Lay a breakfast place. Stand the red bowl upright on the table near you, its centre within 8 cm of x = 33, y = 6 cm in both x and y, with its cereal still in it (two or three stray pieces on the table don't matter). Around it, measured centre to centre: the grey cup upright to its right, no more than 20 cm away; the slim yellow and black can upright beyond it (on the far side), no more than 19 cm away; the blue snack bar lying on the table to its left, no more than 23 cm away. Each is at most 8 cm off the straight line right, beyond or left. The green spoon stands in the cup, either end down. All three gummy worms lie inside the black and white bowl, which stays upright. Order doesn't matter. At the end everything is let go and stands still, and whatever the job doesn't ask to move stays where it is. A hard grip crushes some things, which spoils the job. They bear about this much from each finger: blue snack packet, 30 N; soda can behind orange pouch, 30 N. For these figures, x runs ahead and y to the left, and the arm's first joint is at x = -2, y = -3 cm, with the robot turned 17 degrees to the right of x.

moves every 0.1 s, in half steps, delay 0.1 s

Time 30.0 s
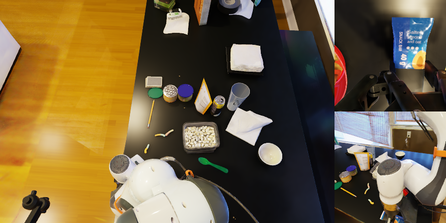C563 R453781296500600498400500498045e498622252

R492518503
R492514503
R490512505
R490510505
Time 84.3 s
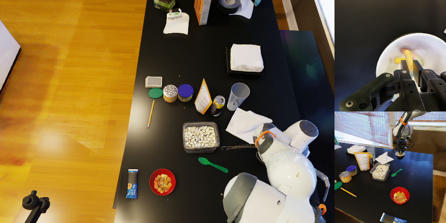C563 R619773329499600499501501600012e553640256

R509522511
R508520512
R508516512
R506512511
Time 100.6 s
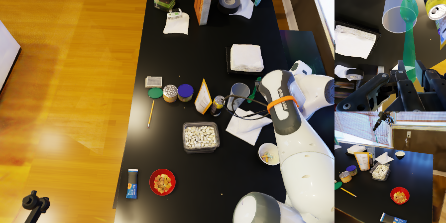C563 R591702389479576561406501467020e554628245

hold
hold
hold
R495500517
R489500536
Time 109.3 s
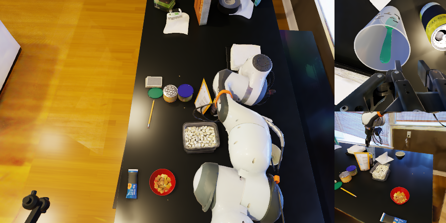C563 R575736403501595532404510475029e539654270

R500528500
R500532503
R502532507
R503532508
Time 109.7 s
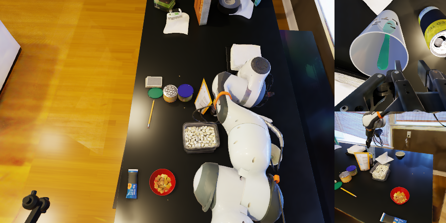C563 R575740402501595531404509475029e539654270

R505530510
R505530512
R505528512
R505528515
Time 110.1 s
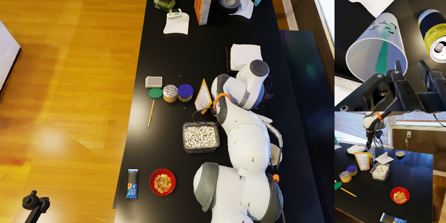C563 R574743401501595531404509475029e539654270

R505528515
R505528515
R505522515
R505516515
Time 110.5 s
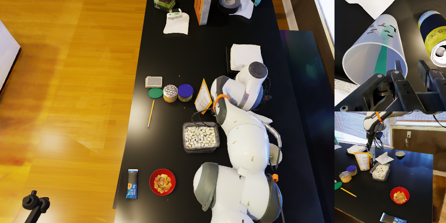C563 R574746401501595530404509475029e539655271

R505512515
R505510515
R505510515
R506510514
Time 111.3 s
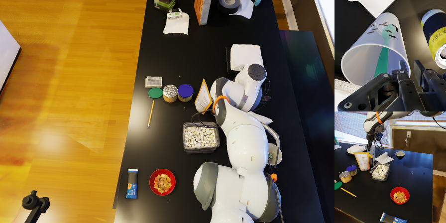C563 R575747403501595532404510475012e539657271

R500498503500500500492
R497498500499500501495
R497498497499500501495
R497498497499500501495
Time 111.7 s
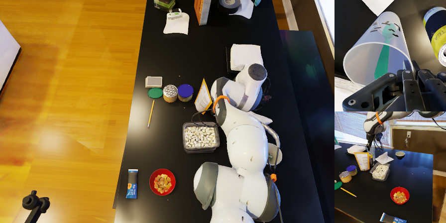C563 R575747404501594533404510475005e540658272

R497498495
R497500495
R497500495
R498498496
R498498496
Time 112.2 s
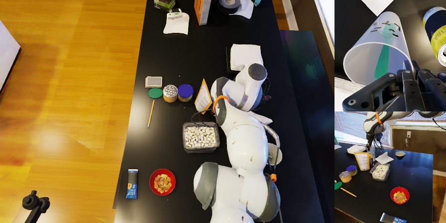C563 R575747403501594533404510475005e540658272

R498498496
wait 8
R499488499
R499476499
R499454489500504500495
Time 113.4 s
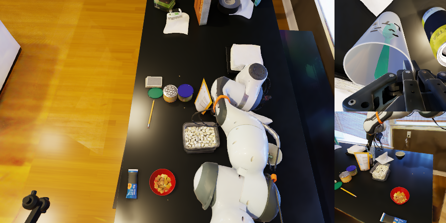C563 R575747403501595533404509475005e540658271

R499434480500510500495
R500422465499516499495
R500418449497522500495
R496422432496528499495
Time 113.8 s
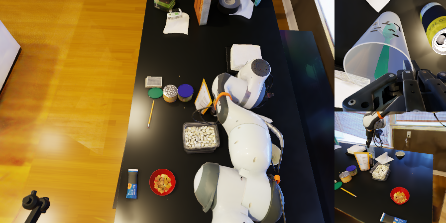C563 R575736402501594534403509478005e539650268

R493430421496532499495
R484444410497536497495
R475454408498538496495
R467466406500540494495
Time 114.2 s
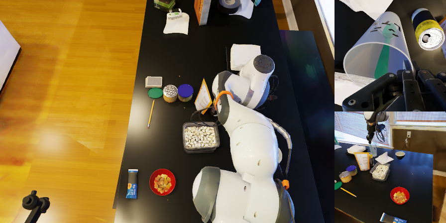C563 R573726393504595531401507492005e535636262

R461474403501540496495
R459480402503542494495
R462482401503542494495
R461484403502544491495
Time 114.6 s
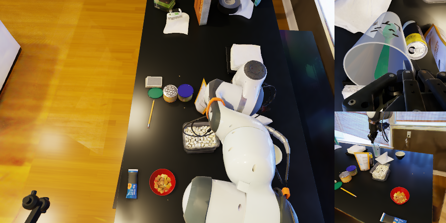C563 R566723380509595528401507510005e528624254

R460484407504544493495
R457484410504544493495
R456486412505544494495
R456486415505546494495
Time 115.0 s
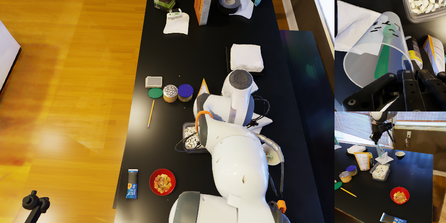C563 R559723367516596524405509530005e522615246

R456488417507546495495
R455488419508546494495
R455486422508546494495
R453486423508544494495
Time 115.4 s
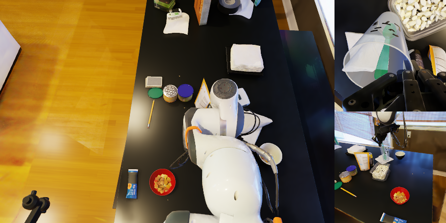C563 R552723354523596519414510551005e517609238

R453486423508544497495
R455486422505544497495
R456484420505544497495
R456486420505544497495
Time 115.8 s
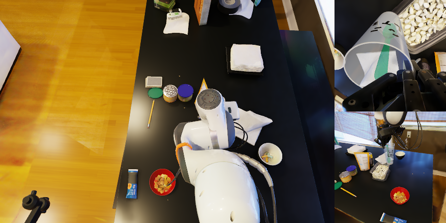C563 R544723343526595514427510567005e515605229

R455488422505542497495
R456492423504542496495
R455496425504540496495
R455502430507538495495
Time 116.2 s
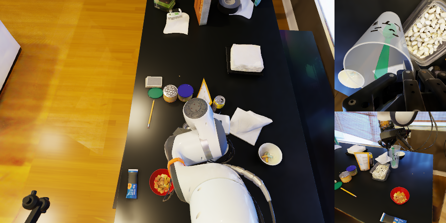C563 R537723331529595508440511579005e514602223

R454508432507536495495
R455520436507536495495
R458528439507534495495
R465540450507530495495
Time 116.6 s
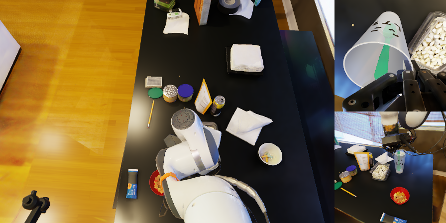C563 R530727320530595503455511589005e514601217

R469548459505528494495
R480532480507520495495
R486534498508516497495
R491536510508514497495
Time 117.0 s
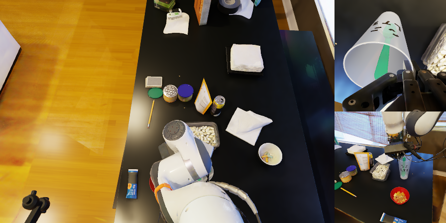C563 R526734310531595498467513593005e514601217

R494532519508510497495
R494536522508510497495
R493536526508508497495
R494530527508506497495
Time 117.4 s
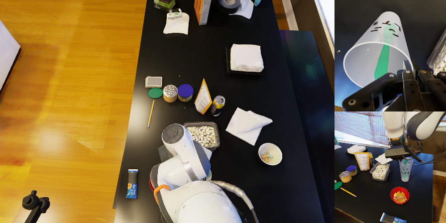C563 R525739308531595496473513595005e513601219

R496528529508504497495
R496524529508502497495
R497522530508502497495
R497520530510502498495
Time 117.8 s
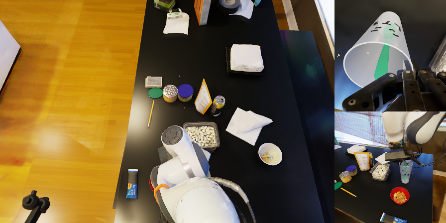C563 R525743308531595495474513596005e512602222

R497522530510502498495
R497516530510502498495
R499516528508500497495
R500516530508500497495
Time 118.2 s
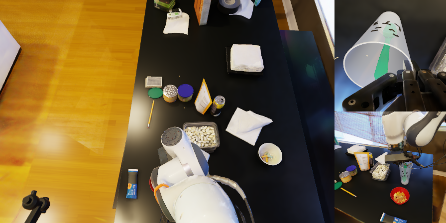C563 R525745308531595496474513596005e512603224

R500512530508500497495
R500510530508502497495
R500506530510502498495
R500504530510502498495
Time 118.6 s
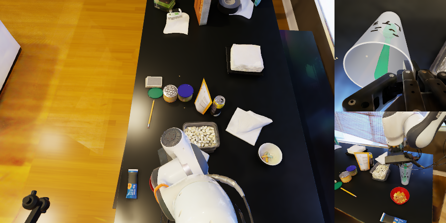C563 R525746308532595495474513596005e511603225

R500502530510500498495
R500502530507500498495
R501502525507500498495
R501502520
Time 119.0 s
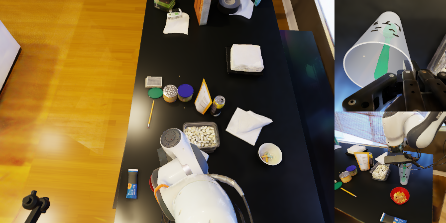C563 R524746310532595498474511596005e511603226

R504502514
R503500508
R503500503
hold
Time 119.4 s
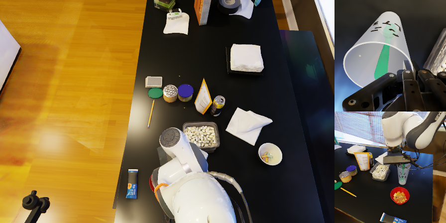C563 R525747312532595499474509596005e511604227

hold
hold
R499498499500500500519
R499498499499500501519
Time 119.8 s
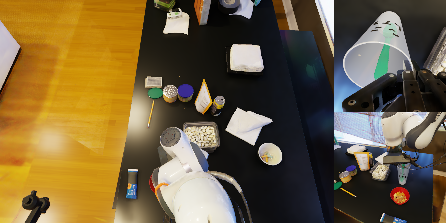C563 R525747312533595499475509596005e511604227

R499498499499500501519
R499500499499500501510
hold
hold
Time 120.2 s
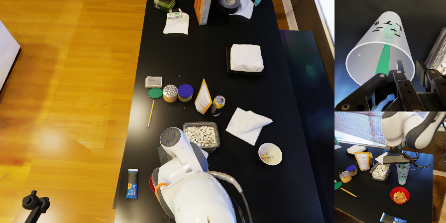C563 R525747312533595500475509596024e511604227

hold
hold
hold
hold
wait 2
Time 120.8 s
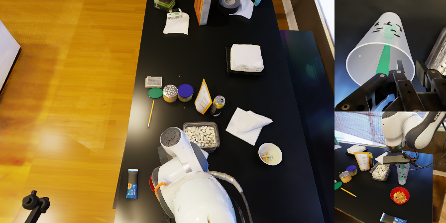C563 R525747312532595499475509596024e511604227

hold
hold
R501490499
R501480499
R504458504
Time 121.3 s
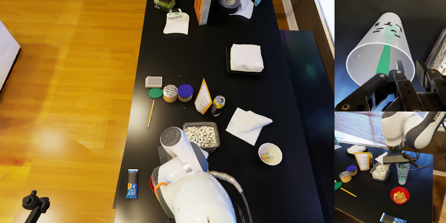C563 R525747312532595499474509596024e511604227

R507438507
R521438527
R532448545
R546466560500500503540
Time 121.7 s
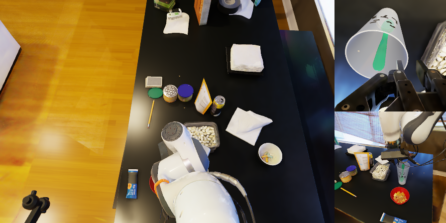C563 R526741315531595500474509596024e512603225

R552482568500500503540
R555496574499500501540
R552504579497498503540
R550510582497498503537
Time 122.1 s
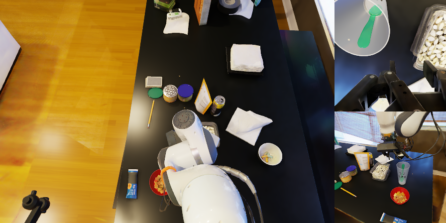C563 R533736324529596501474507596049e513604227

R550512585497498503528
R550512588497498503519
R550512588499498504510
R547512588
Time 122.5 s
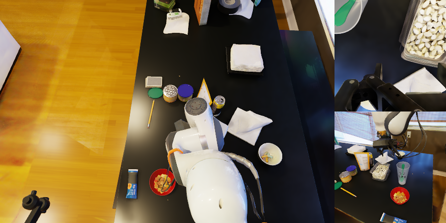C563 R540736336526596502472506596081e513608236

R544512588499498504500
R540514590497498506500
R536514592497498506500
R535514593496498507500
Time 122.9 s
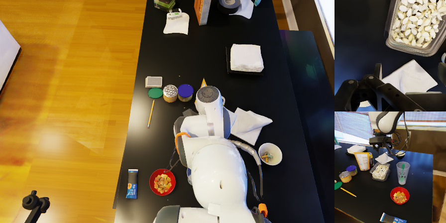C563 R548736350523597504470503595081e515614245

R531514595496500507500
R528514598498500509500
R527514599499500507500
R522516601499498507500
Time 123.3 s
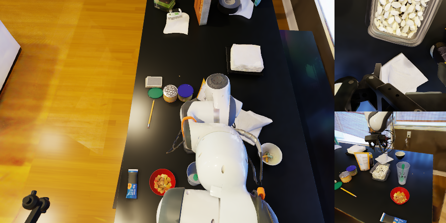C563 R553736361520598504470502595081e517620252

R520516601497498506500
R515516603496498507500
R514518604498500509500
R510518579497500506500
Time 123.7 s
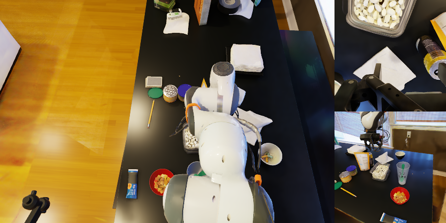C563 R556736375517598505468501595081e520630261

R511520574
R509520567499502504500
R506518565
R506516551
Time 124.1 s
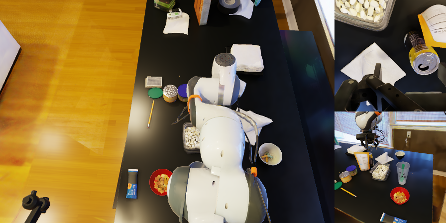C563 R557738383516599505467501595081e522638267

R507518544
R506520535499502504500
R506522532
R504522528
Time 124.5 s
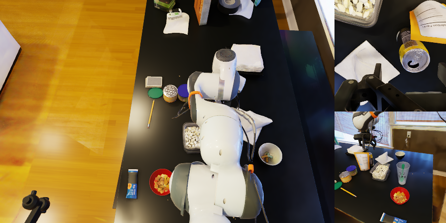C563 R558739389515599505467500595081e523645271

R504520525
R503520524
R503518524
R503516521
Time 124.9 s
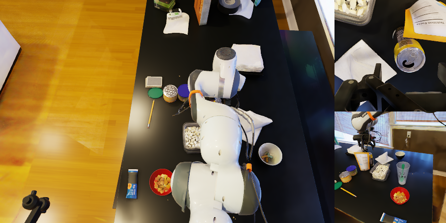C563 R559741392515599505467500594081e524651273

R502514515
R502512510
R503510505
R502508504
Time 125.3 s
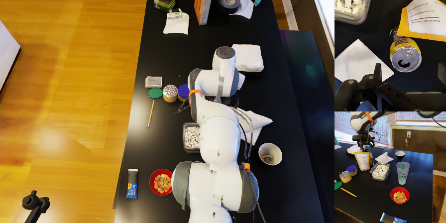C563 R559742394515599505467500594081e525654274

R501508501
R501508501
R501506501
hold
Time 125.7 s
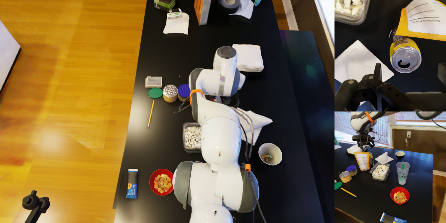C563 R559743394514599504468500595081e526656274

hold
hold
hold
hold
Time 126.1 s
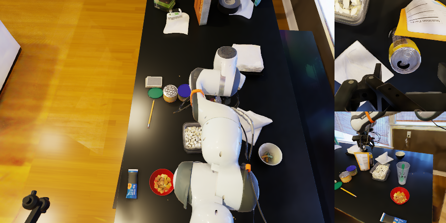C563 R559743394513599504468500595081e526658275

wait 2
R501518499499500504500
R504536498497500506500
R504550501498500509500
R506554505498500509500
R505550507500498508500
R502538510502498507500
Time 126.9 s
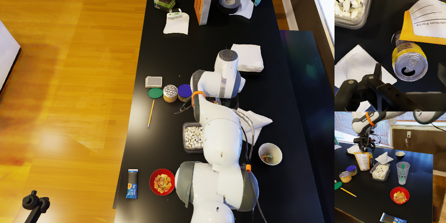C563 R560749393511599502469502595081e527661276

R501528511502496504500
R499522513502496504500
R498520511502496504500
R498518509502496504500
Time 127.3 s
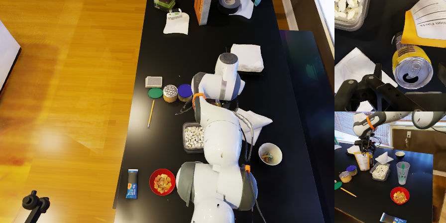C563 R560754394510599501470502595081e528666276

R499518507502496504500
R500518506502496504500
R499514507503496503500
R499508507503496503500
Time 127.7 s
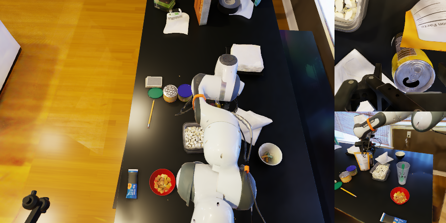C563 R560757394510600501470502595081e529668277

R499504507503496503500
R498502509503496503500
R498502509503496503500
R498502509503496503500
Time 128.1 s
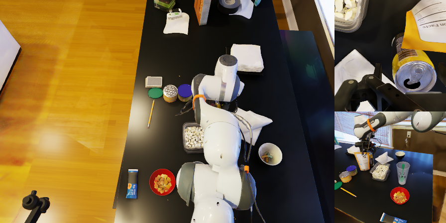C563 R560757394510600501470502595081e529669277

R499502507503496503500
R500502506
R502502504
R502502504
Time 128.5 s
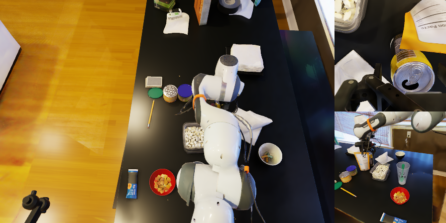C563 R560757394508600502468501595081e529669277

hold
hold
hold
hold
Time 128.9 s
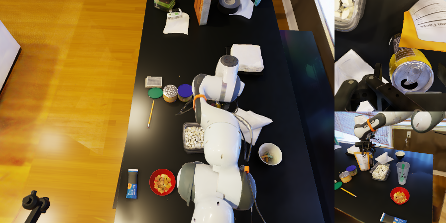C563 R560757395508600503468500595081e529669277

hold
R499500499500500500473
R499500499500500500473
R500500497500500500476
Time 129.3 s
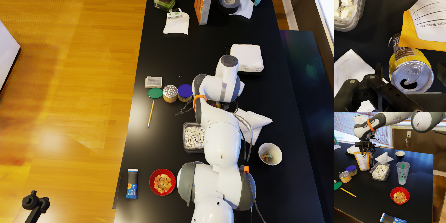C563 R560757395508600503468500595069e529669277

R500500497500500500486
R498500496500500500495
R498500496
R500500494
